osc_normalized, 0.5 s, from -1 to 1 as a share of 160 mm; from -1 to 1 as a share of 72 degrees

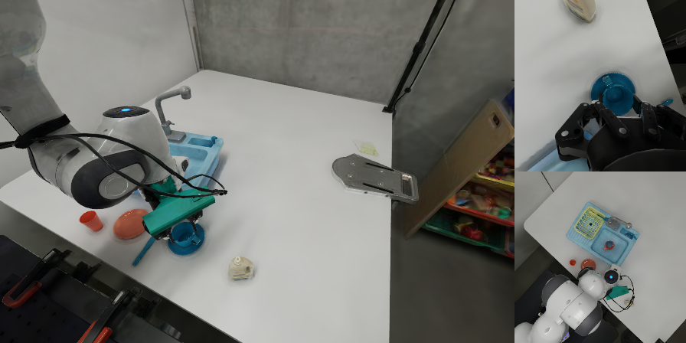R 393 -67 38, -7 -10 -99, -87 50 1, 57. Camera 203 -357 563, 65 27 -71, 40 -92 1

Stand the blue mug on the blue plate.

[0.002, 0.001, -0.001, -0.004, 0.004, 0.002, -0.70]
